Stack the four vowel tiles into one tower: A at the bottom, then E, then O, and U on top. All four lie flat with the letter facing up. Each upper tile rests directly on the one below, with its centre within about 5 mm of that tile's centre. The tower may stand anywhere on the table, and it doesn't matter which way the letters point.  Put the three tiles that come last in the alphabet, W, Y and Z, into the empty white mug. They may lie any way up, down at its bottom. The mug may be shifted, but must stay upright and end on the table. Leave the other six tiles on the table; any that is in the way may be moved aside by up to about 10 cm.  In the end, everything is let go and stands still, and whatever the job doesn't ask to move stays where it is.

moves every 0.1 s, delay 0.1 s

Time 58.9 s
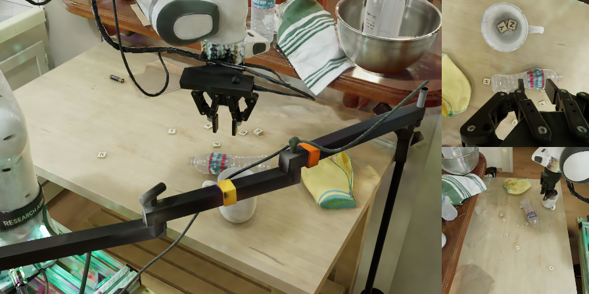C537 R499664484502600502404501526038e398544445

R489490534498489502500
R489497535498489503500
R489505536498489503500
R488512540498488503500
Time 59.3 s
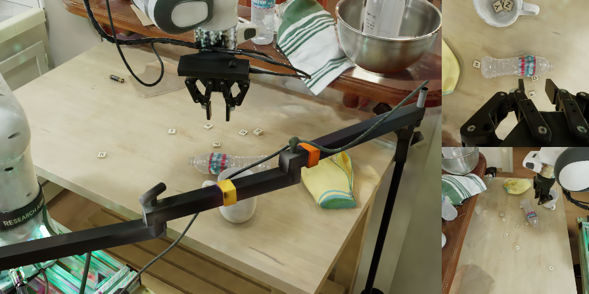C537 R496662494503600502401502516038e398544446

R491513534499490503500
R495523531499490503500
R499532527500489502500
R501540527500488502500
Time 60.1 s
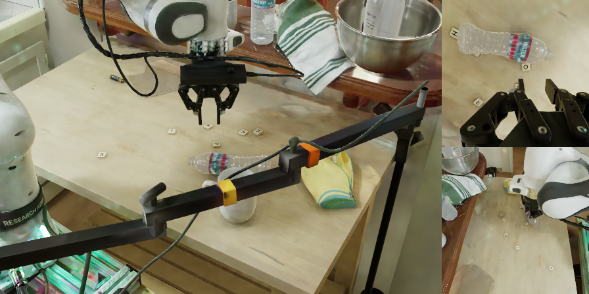C537 R491676508501600500400501495038e407545455

R500540509500491501500
R500532508501493501500
R500526507501496502500
R500521506501497502500
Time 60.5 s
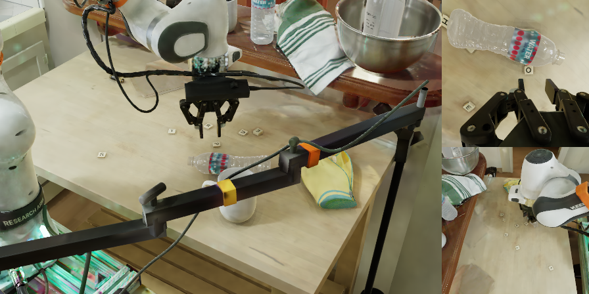C537 R491687510501600500401501487038e413547460

R500519505
R500517505
R500516505
R500515505
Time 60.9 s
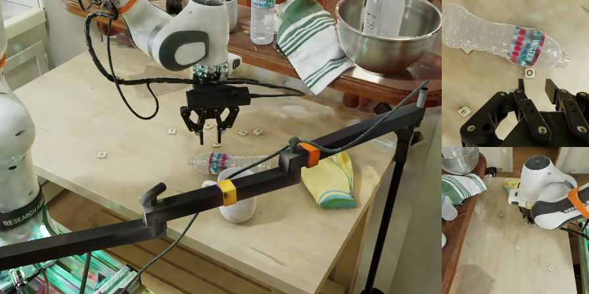C537 R491691510500600500401500486038e416548462

R500515505
R500515505
R500512505
R499510505
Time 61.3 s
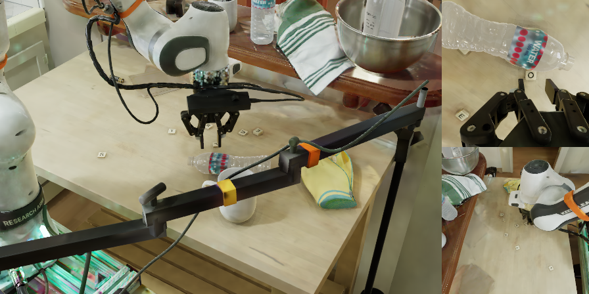C537 R491694510500600500401500486038e418549464

R499507506
R499505506
R500504506
R500504505
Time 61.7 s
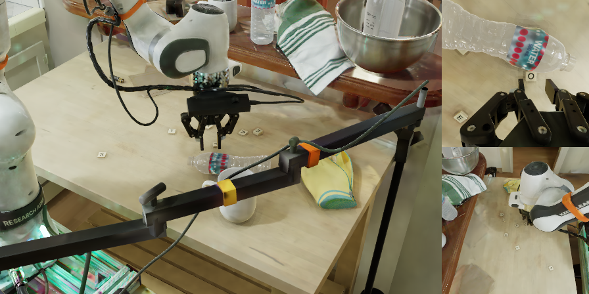C537 R491695510500600500401500486038e419550464

R501504504
R502503502
R503502501
R504501500
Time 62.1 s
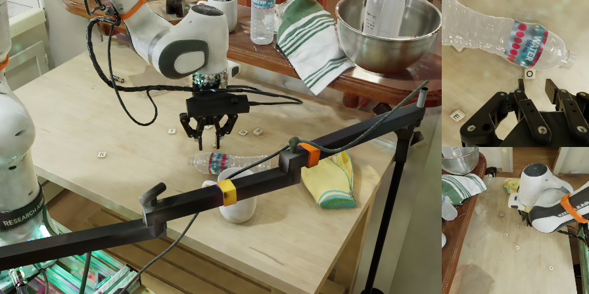C537 R490696511499600500401499485038e419550465

R503500500
hold
hold
hold
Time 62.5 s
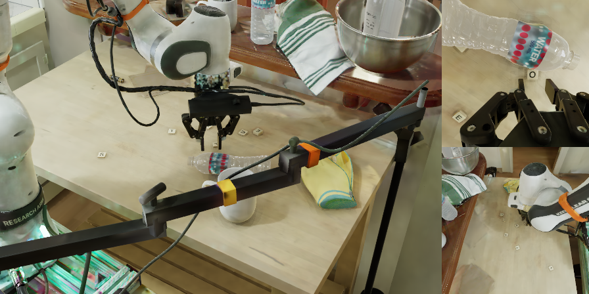C537 R491696511499600501401499485038e420550465

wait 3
R499504498
R499508497
R499511497
R500510497
R500510497
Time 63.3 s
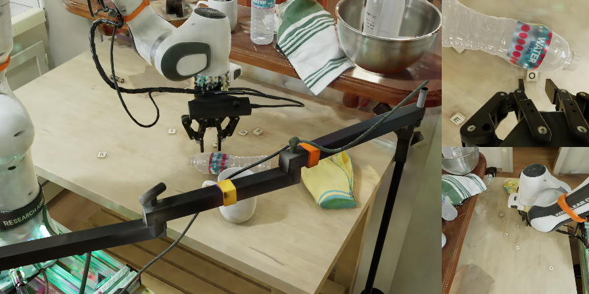C537 R491698511499600500401499485038e421551466

R501510498
R501510499
R501511499
R500509499
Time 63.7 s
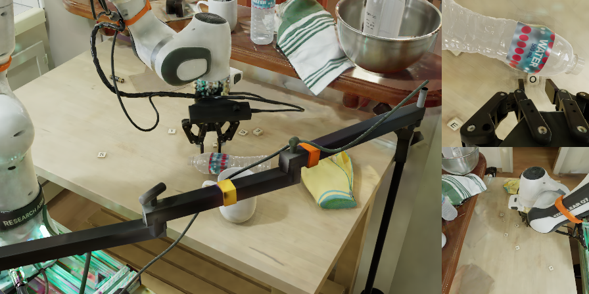C537 R491700510499600500401499485038e422552467

R500506499
R500503500
hold
hold
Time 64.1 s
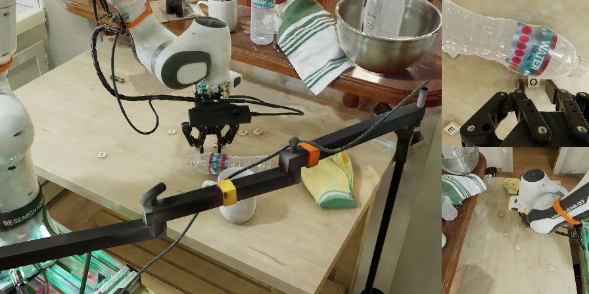C537 R491702510499600500401499485038e423552468

hold
hold
hold
hold
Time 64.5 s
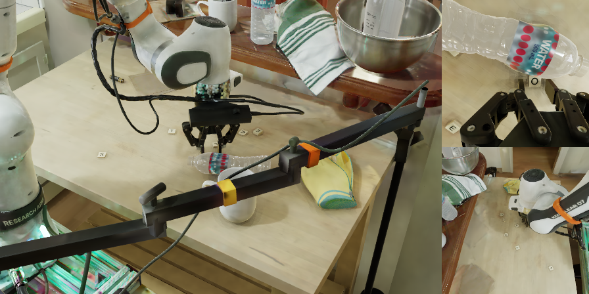C537 R491702510499600500401499485038e424552468

hold
R499501499
R499501499500501499462
R499500499500501499462
R499500499500501500465
R499499499500501500475
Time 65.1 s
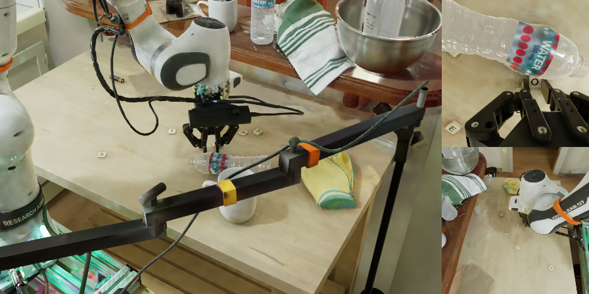C537 R491702510500600501401500485021e424553468

R500499499500501500483
R500499499500500500483
R500499500500500500483
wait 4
R500492502
R500485504
R510474512500508500490
R518464519499515500490
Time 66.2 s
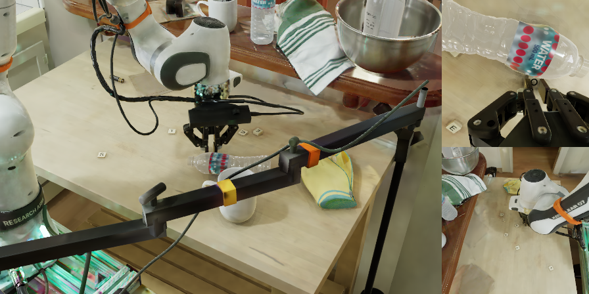C537 R492701511500600501401500486017e423552467

R524464523499520501490
R528469524499523501490
R530478524498524502490
R531485525498524502490
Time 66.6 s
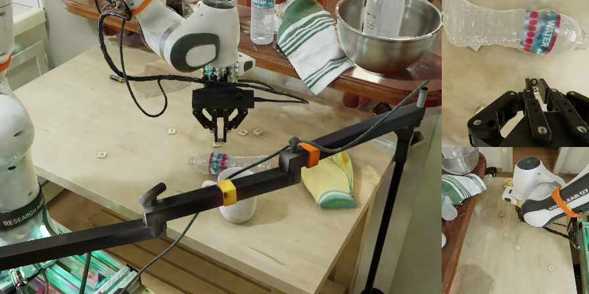C537 R498692516502600503400501506017e422551467

R533492527497524502490
R535497530497525503490
R536501531497525503490
R537503532497525503490
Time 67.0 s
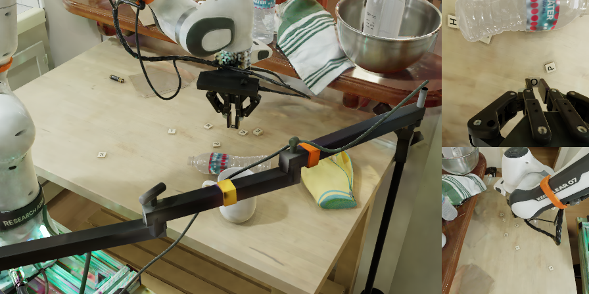C537 R507687523502600503405501530017e424553469

R528504524497518502490
R526505522497516502490
R524505519497515502490
R523504519498515502490
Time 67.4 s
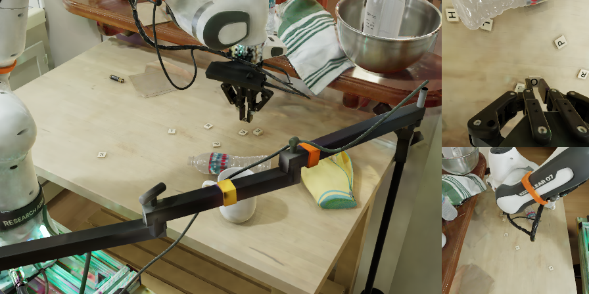C537 R515687530502600503412500548017e429557474

R519504515498511502490
R516506513497510502490
R513507511497509502490
R512507510497508502490
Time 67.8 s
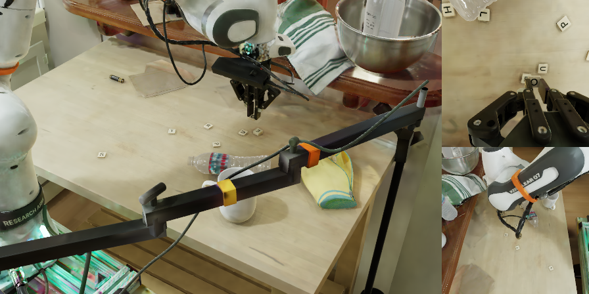C537 R519688533502600503419500558017e433560477

R511507510497508502490
R511506509497507502490
R510506509497507502490
R510506509497507502490
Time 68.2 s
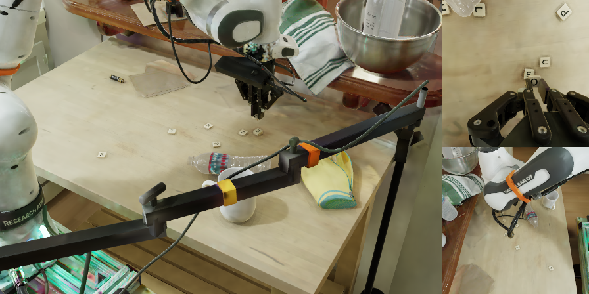C537 R522689535502600503423500564017e434563479

R508505507497505502490
R506505505497503502490
R504504503497502502490
R503503502497501502490
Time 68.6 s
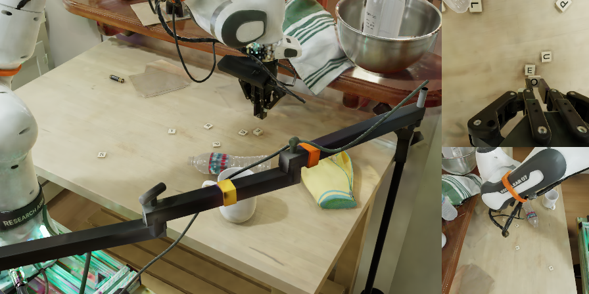C537 R524690537502600503426499567017e436564480

R502502502497501502490
R502502502497501502490
R502502502
R502502502
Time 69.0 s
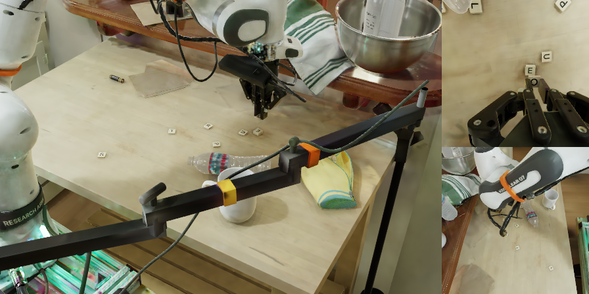C537 R524690537500600501427499568017e436565481

R501502501
hold
hold
hold
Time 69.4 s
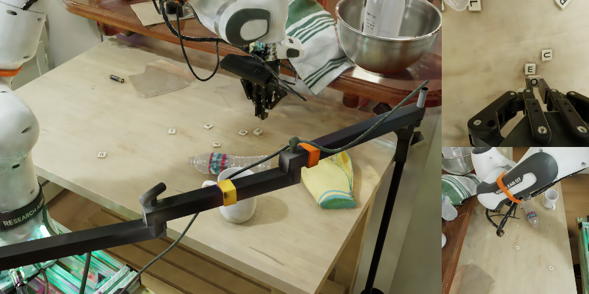C537 R524691538500600500427500568017e437566483

R499498499
R499498499
R499498499
R499498499
R499498499
R499498499
R499498499
R499498499
R499498499
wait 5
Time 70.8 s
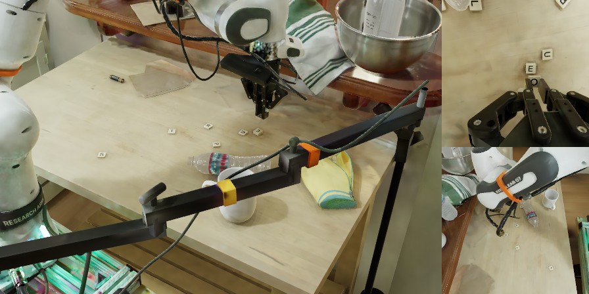C537 R525690537500600500427500568017e437566483

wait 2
R497508498
R496513497
R496517497
R498518498
R501517500
R503517502502499497490
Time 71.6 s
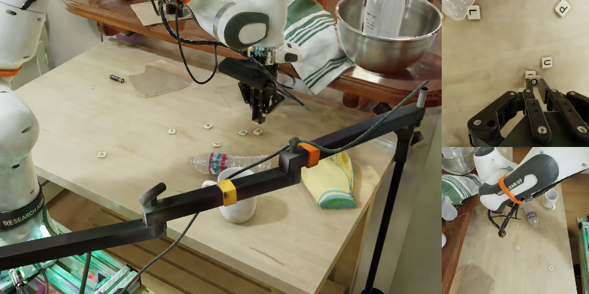C537 R522693535498600499427499569017e437566482

R504517504502499497490
R505518505502499497490
R505518506502499498490
R506516506502499498490
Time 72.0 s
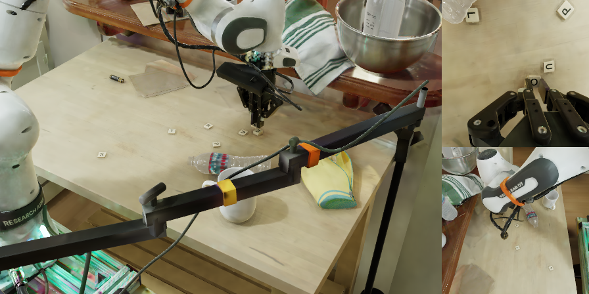C537 R522696534498600499427500569017e437566483

R506513506502498498490
R507510506502498498490
R506509507502498498490
R506508507502498498490
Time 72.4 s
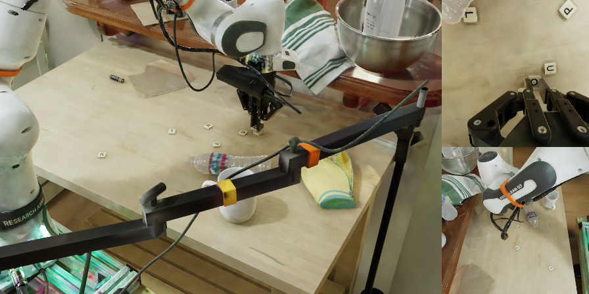C537 R521697534498600499428499569017e437567483

R506508507502498498490
R506508505
R504506503
R503503502
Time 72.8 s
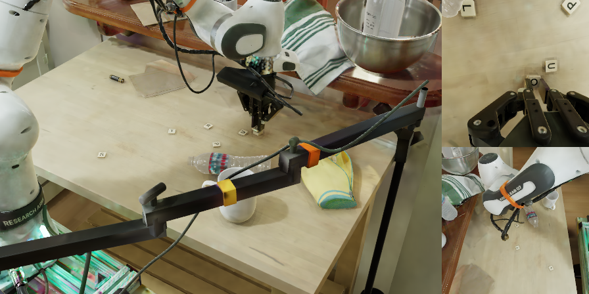C537 R522698535500600500427500568017e438568483

R502500502
R502498502
R502498502
R502498501
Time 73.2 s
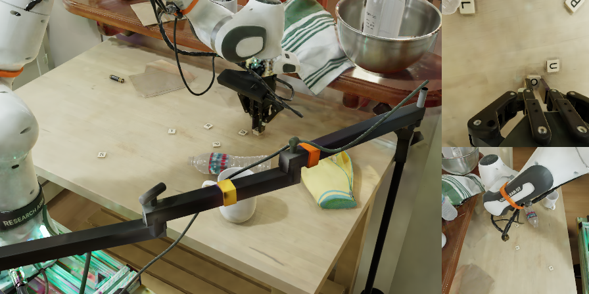C537 R523700536500600501426500568017e439568484

hold
hold
hold
hold
R499501500499500500516
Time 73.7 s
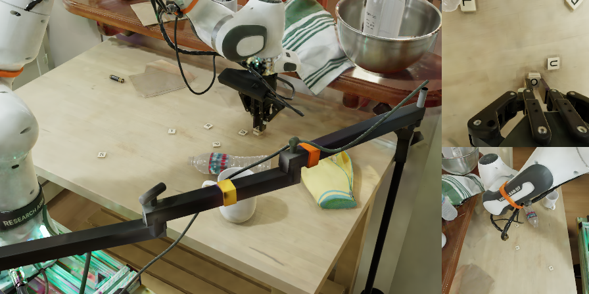C537 R523699536501600501426500568017e439568484

R499500500499500500516
R499500500499500500516
R499500500499500500508
hold
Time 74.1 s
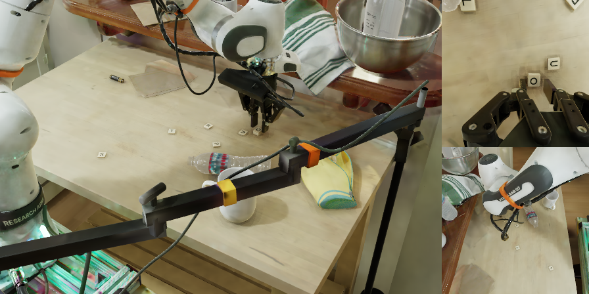C537 R523699536500600501426500568033e439568484

hold
hold
hold
hold
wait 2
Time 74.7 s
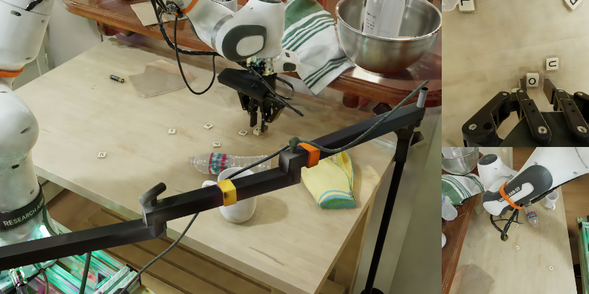C537 R523699536500600501426500567033e439568484

R501492498
R501485498
R490479496500497500500
R478475494500493500500
R473482492500492500500
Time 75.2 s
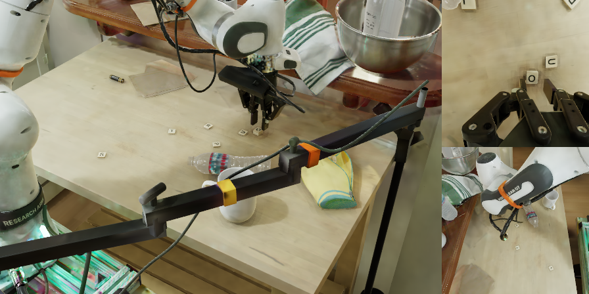C537 R523697537500600500425500567033e438568484

R470490491500492500500
R472498490501494500500
R476502490501495500500
R481503492502495499500
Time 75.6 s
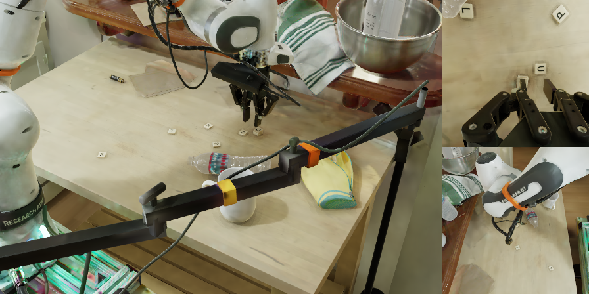C537 R518695536499600499422500563033e435565482

R485502494502495499500
R486501495502495498500
R486501495503495498500
R488499496503496498500
